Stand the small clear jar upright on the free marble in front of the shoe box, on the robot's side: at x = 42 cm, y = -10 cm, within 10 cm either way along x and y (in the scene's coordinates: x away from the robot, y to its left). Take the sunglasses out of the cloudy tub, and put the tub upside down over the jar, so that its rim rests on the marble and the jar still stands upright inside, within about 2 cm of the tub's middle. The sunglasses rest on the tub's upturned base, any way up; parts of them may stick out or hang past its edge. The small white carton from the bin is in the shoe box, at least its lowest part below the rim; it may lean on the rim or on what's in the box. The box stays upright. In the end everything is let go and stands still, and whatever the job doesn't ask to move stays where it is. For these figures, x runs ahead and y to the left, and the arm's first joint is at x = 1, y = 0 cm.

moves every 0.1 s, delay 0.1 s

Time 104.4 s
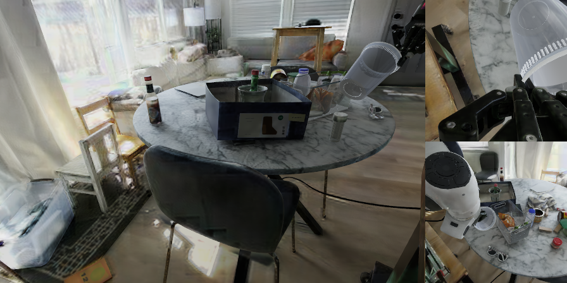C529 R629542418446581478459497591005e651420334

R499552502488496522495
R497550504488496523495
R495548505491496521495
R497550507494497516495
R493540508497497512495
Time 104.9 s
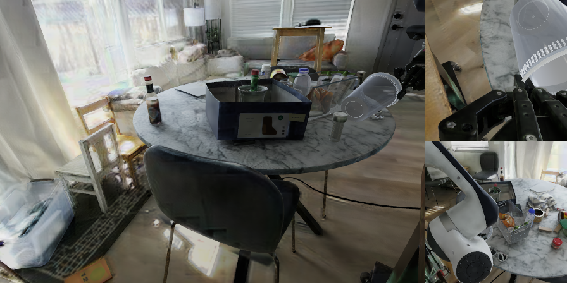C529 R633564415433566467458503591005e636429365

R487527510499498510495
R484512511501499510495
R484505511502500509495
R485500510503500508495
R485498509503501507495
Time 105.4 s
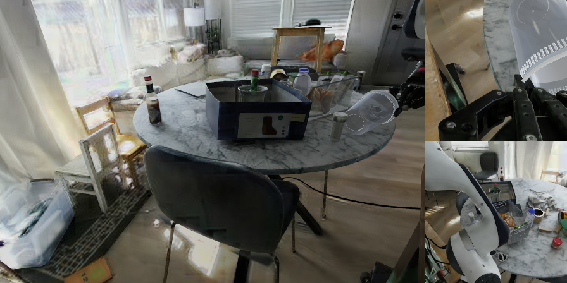C529 R634573415431563463456504590005e632438378

R485498509503501507495
R485498509503501507495
R485498509503501507495
R485498509502501506495
R485497508502501506520
R485497508502501506520
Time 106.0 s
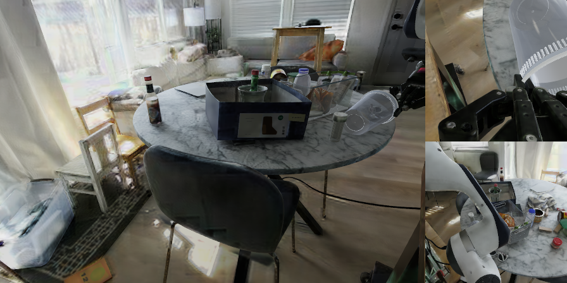C529 R634573415431563464456503590005e632439379

R485497508502501506520
R488497507502500506516
R492495505502500505508
R496493503501500504500
R499493501
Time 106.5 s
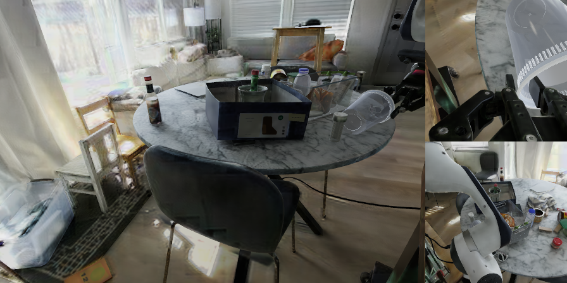C529 R630574417428560465456500590024e632440380

R500495500
R500497499
R499498499
R499498499
R499498499
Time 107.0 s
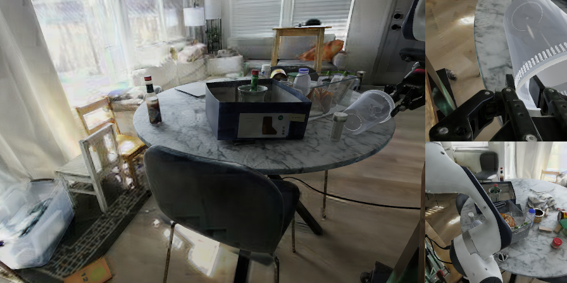C529 R630573418427559465456499590024e633440380

R499498499
R499498499
R499498499
R499498499
R499499499
R499499498
R499500498
R499500498
R500500497
R500500498
R500500498
hold
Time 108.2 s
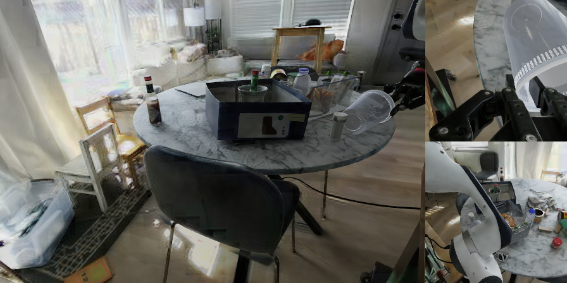C529 R630572418427559465456499590024e633440380

hold
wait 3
R507496503
R513491506
R519477510
R523463513
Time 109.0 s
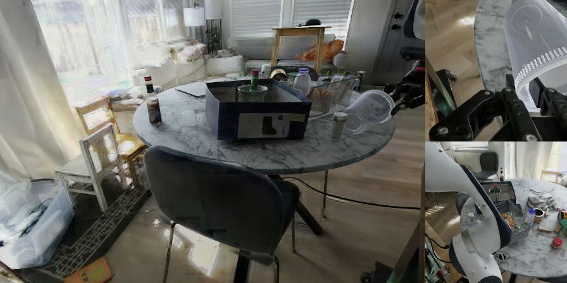C529 R631571418428560465456499590024e634437377

R515447511501500498540
R507436508503499497540
R486440500508496489540
R468447492513494482540
R450462485519492475540
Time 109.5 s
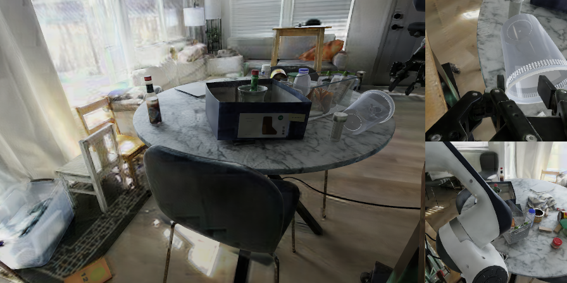C529 R634553421436569466453500588053e639428362

R439471480523491471535
R436485478526490471526
R438497478527490471518
R445515480527490471509
R451530482526490469500
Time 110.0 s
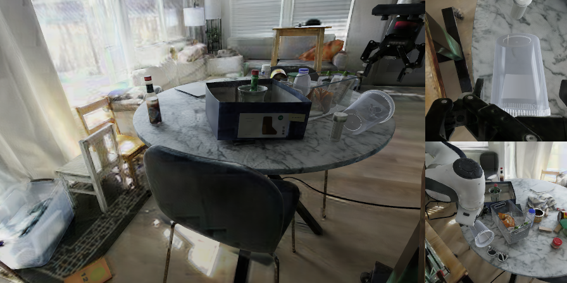C529 R611548415475595484440498580088e648418332

R460537486523490472500
R465539489519491474500
R477532495513494481500
R486527501509496486500
R496519506504498491500
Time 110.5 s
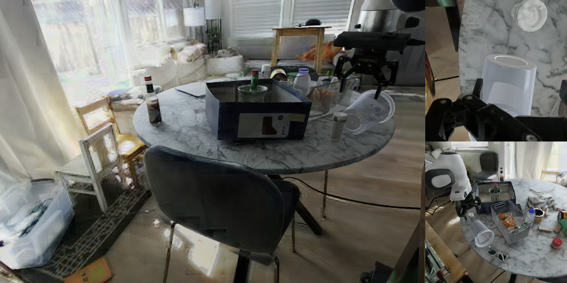C529 R597558409506600508431498573088e643417328

R501514508502499495500
R503509509
R503507509
R502507508
R502507508
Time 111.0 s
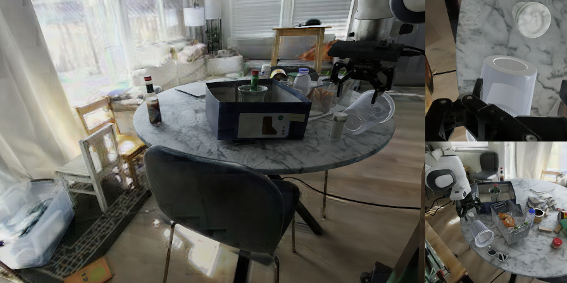C529 R597560409509599510431499573088e640418331

R501506507
R500505506
R499503504
R499501502
hold
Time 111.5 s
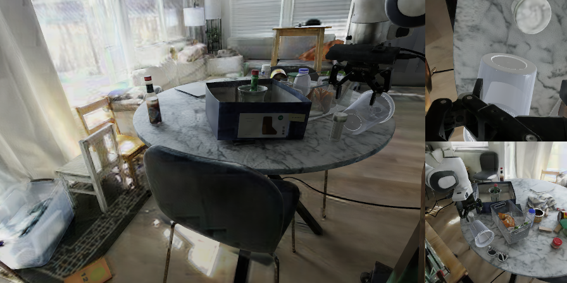C529 R597562411510599509431500572088e638418333

hold
R501498499
R501498499
R501498499
R501498499
R501498499
R501498499
R501498499
R501499499
R501499498
R501499498
R501500498
R502500498
R502501498
R501501498
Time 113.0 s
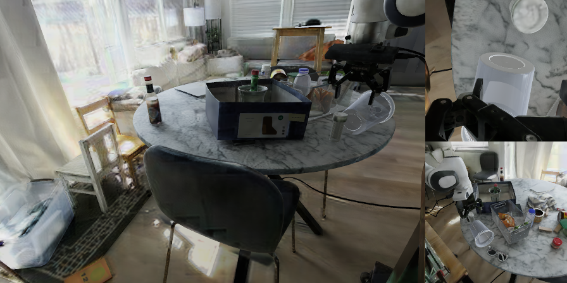C529 R597562411510599510431500572088e638418333

hold
hold
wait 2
R502502494500497500500
R505504487500494500500
R505511486500493500500
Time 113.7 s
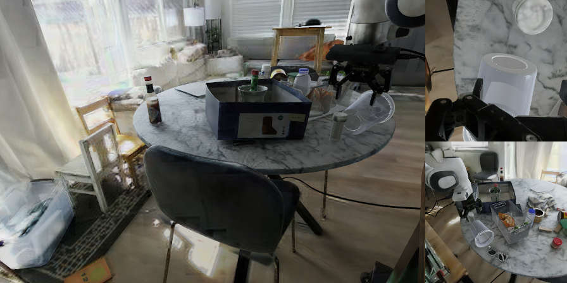C529 R598562410511599509429501571088e638418333

R504518487500494501500
R502528492500496501500
R501537497
R500544501
R498548502
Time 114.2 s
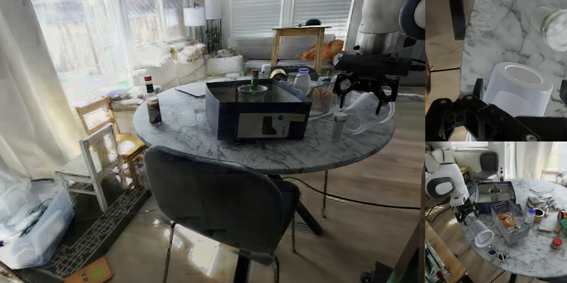C529 R600569406509599511424500565088e636418336

R495540506
R492531510
R489520516
R488514519
R490511518501506500500
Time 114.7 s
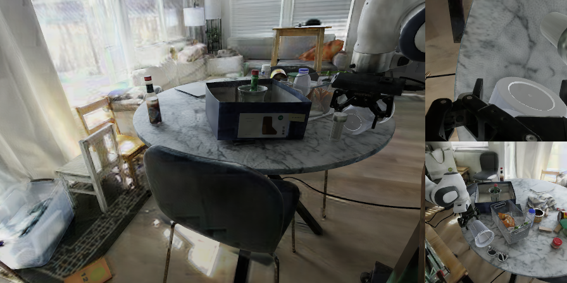C529 R599578406509599510424501565088e630421346

R493510515500509500500
R495509512500511500500
R497508511500512500500
R499508510500514500500
R500507510499514499500
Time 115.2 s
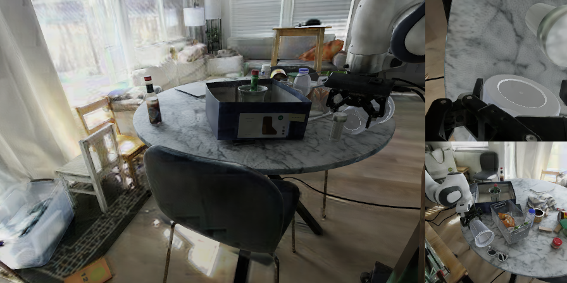C529 R598579409509599510430499572088e629422348

R501507510499515499500
R501507509498515499500
R502507509498515499500
R502507509498515498500
R502507508498514498500
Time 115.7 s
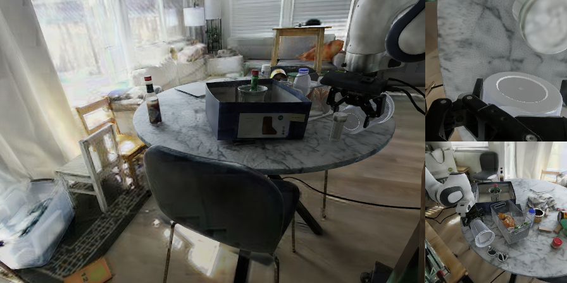C529 R599579411510599509440498580088e628422349

R502507508498514498500
R501507506498511498500
R500507505498508498500
R499506504498506498500
R499506503498505498500
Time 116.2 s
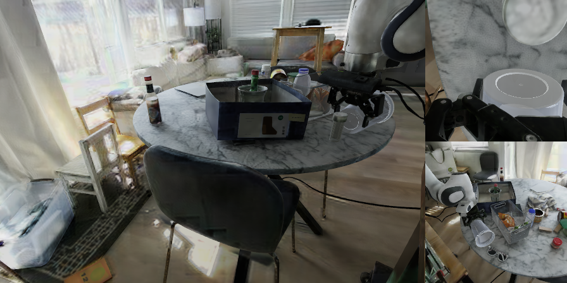C529 R599579413510599508447498585088e628423350

R499506503498505498460
R498506503498503499460
R497505501499502499460
R498505499499501499460
R498505498499500499460
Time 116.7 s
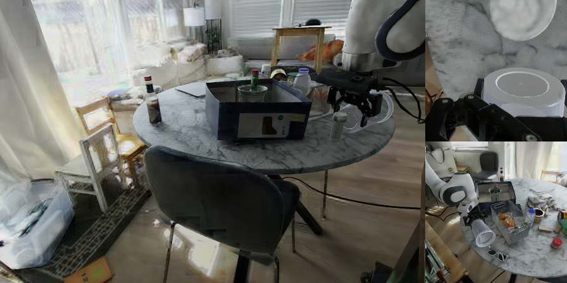C529 R599579414512599507450500587086e627423351

R498505498
R498505498
R498505497
R499505497
R499505497
R499505497
R499505497
R499505497
R499505497
R499505497
R499505497
R499505497
R498497497
R498488497499500501490
R496470496495500507490
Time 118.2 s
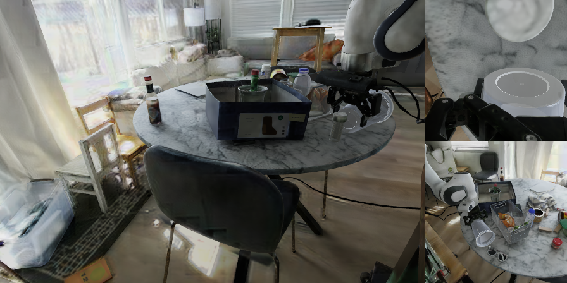C529 R599579414512599506452501587086e628422349

R495453495492499514490
R492435493488498524490
R493423491485497532490
R493418490484497537490
R493416490483497541490
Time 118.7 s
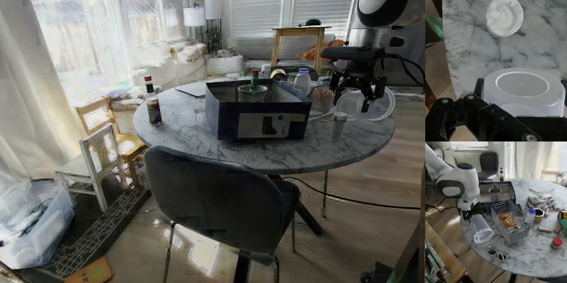C529 R595563412486598487454505589086e636419340

R492418491483497542490
R492421492483498542490
R493424494483499541490
R493426495482499540490
R493433495483500538490
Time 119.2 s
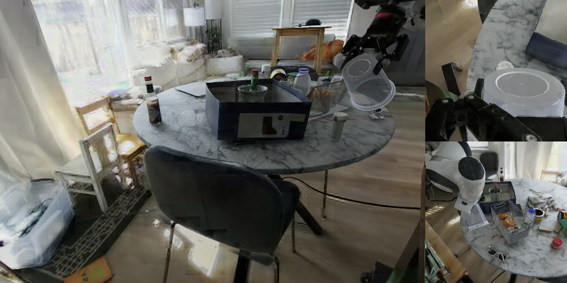C529 R591533407439570464451503587086e645418334

R493441496483500536490
R486460490483500534490
R479476485483500532490
R478497483484500530490
R479512483485501527490
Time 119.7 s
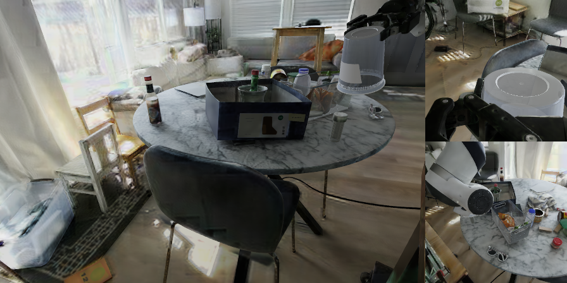C529 R583514401416527452450501587086e643420342

R488520489488501521490
R495523493491502516490
R501516498495502510490
R504508501498501506490
R506501503499501503490
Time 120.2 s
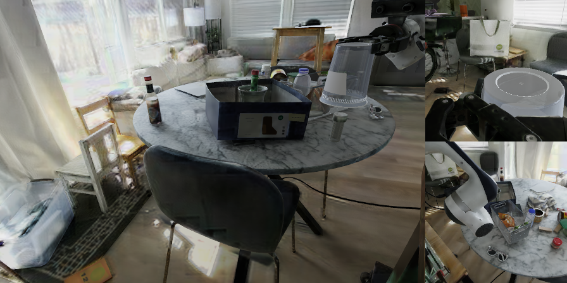C529 R578521397413504450450502587086e635424357

R506497503
R505496503
R505497502
R504498501
R503499499
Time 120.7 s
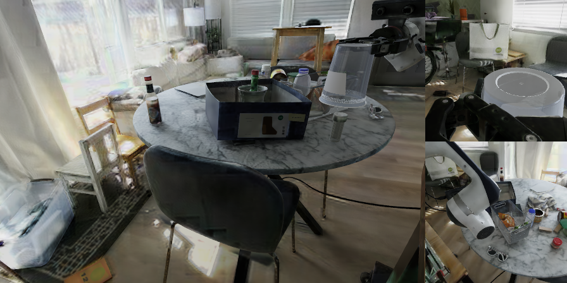C529 R579521399413502451451501587086e634425359

R501500498
R500500497
R499500497
R500500497
R500500498
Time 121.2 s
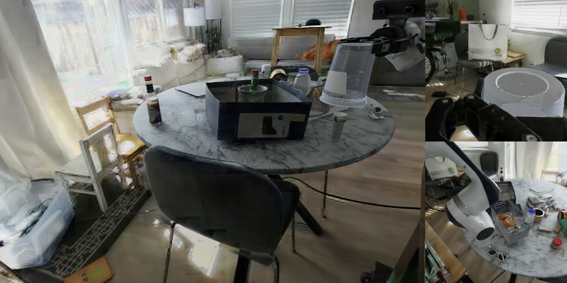C529 R579520399413502451451501587086e635426360

R501501498
R501501498
R501501498
R501500498
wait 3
R501507499
R501513499
R501530500
R501547501
R500562502
R499571503
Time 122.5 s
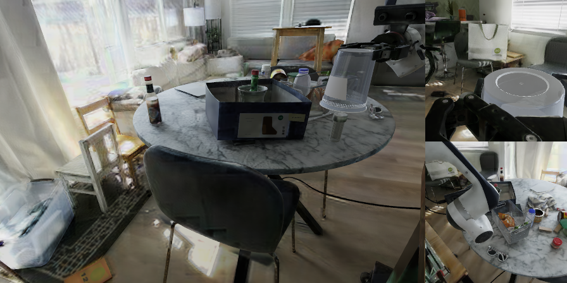C529 R580528396413501451451500587086e633429364

R498566507
R496558510
R496545512
R496535513
R496527512
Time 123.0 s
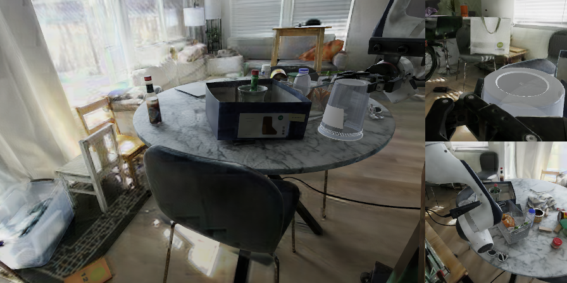C529 R580545395413501450450501587086e627437376

R496523512
R496518511
R496514510
R496512510
R496510510
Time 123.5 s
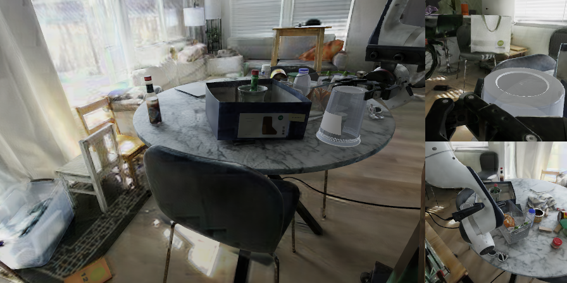C529 R580548396413501450450501587086e626441379

R496510509
R496510509
R497510507501501499514
R498508505
R499505503
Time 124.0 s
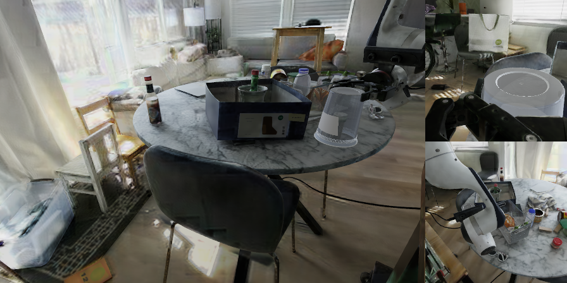C529 R579550398413502451451501587088e625442380

R500502501
hold
hold
hold
hold
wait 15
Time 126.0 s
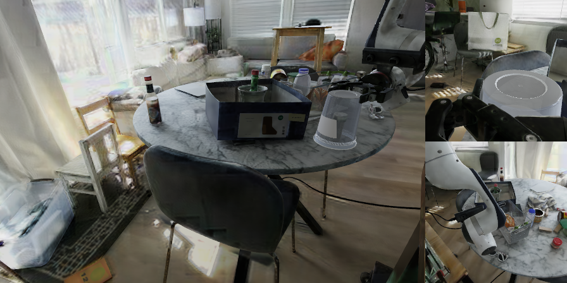C529 R579551398413503451451500587088e625442380

R503492500
R505485502
R510469505
R515456507500500499500
R524459512504497494500
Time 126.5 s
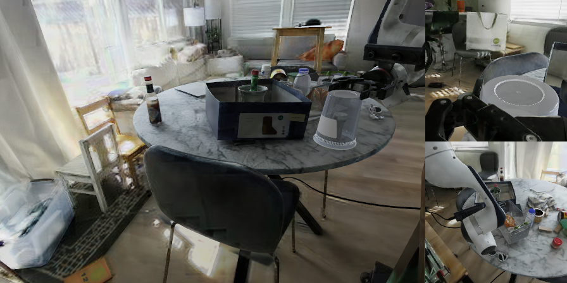C529 R580546400412504452452499588088e627439377

R531467517508495490500
R539486524515492483500
R543504530519490477500
R547515536523488473500
R548521540525486471500
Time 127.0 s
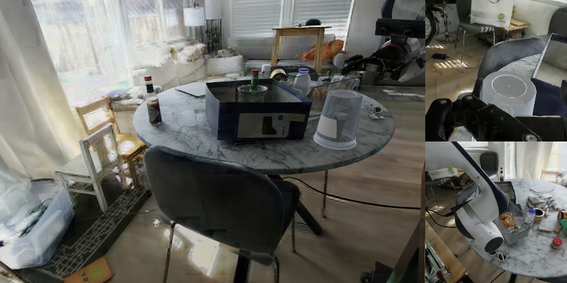C529 R594541409419530450446491583088e633430367

R549523541526486470500
R548523542526486469500
R549523542526486469500
R549523542526486469500
R549522542526486470460
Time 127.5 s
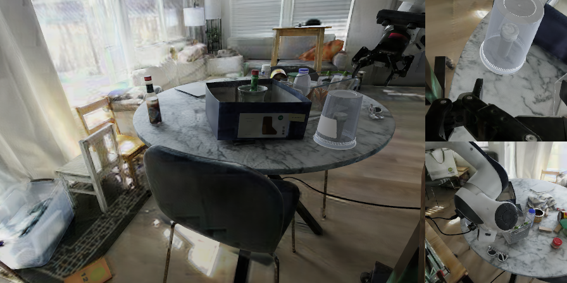C529 R614551425446574460429486569088e635425359

R549522540526487470460
R549523538526487471460
R549523536526487471462
R543520531523488474471
R537517526520490477480
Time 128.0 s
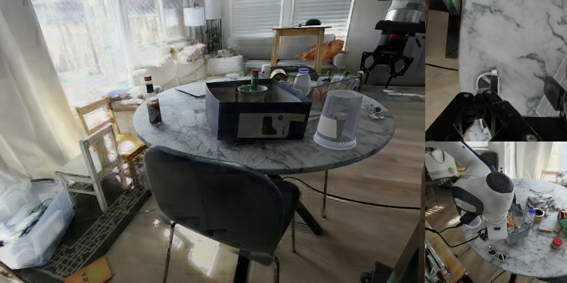C529 R633559442483598486416493553049e635424355

R527513518514492483489
R520510513510494487500
R512506507505496492500
R507503504502498495500
R504502502500498496500
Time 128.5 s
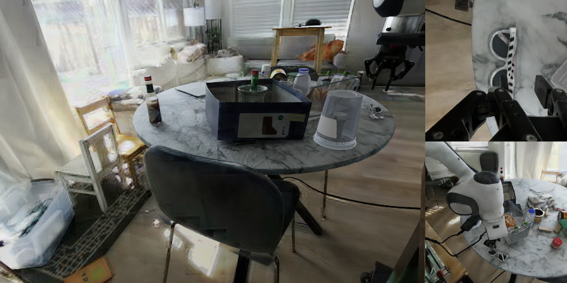C529 R639563447497600500412498548037e634423354

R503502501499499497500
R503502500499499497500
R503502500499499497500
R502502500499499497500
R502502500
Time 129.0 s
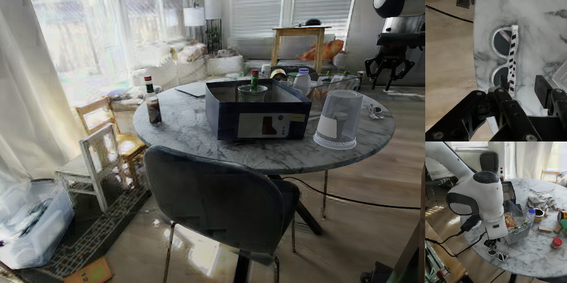C529 R640562447499600501412499547037e634423354

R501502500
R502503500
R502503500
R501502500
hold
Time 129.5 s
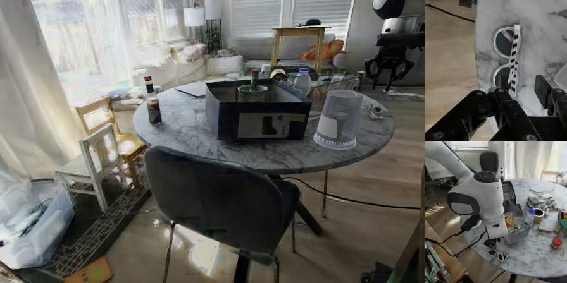C529 R640563447500600500412500547037e634424355

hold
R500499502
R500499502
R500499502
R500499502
